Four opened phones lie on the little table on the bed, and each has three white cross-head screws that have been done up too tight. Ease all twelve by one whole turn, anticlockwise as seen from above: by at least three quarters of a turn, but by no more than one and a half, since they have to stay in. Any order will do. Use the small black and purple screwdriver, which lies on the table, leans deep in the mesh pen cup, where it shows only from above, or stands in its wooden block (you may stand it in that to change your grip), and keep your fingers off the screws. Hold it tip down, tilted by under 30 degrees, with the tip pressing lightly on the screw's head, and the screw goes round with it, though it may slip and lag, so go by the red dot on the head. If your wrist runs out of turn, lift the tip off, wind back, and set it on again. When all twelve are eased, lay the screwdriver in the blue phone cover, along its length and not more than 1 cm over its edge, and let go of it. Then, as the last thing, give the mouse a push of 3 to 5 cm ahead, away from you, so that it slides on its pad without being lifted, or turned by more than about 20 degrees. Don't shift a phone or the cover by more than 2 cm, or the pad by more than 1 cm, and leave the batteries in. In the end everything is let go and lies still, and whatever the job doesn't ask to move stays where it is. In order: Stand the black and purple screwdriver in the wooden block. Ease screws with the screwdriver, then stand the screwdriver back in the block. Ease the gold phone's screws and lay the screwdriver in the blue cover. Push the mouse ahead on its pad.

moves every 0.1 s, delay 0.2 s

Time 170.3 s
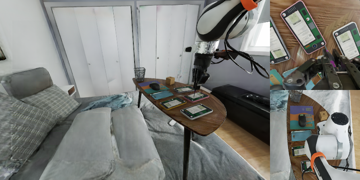C525 R580565377500600500467500406018e613457269

R507489487501581499490
R507490487500582499490
R507491487500582499490
R507491487500582499490
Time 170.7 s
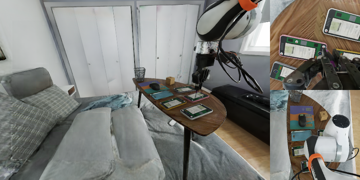C525 R581565375499600500408499460018e608458265

R507492486500581499490
R507492486499581499490
R507493486499581498490
R507493486499582498490
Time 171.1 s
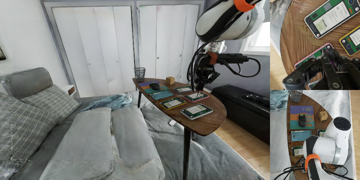C525 R581565373498600501409498541018e602460261

R507494486499582498490
R507495485499582498490
R508495485499582498490
R507495487499558498490
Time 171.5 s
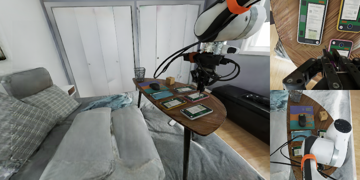C525 R582566371498600501469499595018e594462257

R505494490499534498490
R503494491499516498490
R501495492499508499490e482512489
R501496493499504499490
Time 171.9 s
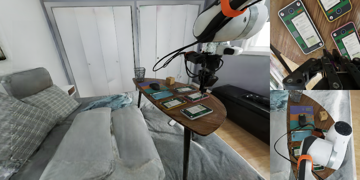C525 R584565370499600502515499599018e587466254

R501496493499503498490
R501496495
R500496497
R499497499
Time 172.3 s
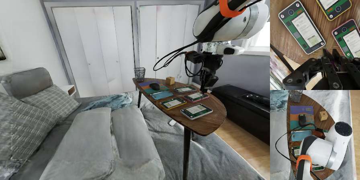C525 R584565369499600501519499598018e585467252

R499498500
hold
hold
R499501501
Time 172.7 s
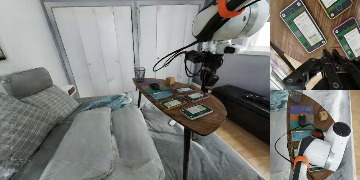C525 R584564368501600501519499598018e583469250

R499501501
R498501501
R498501501
R498501501
R498500501
R499500501
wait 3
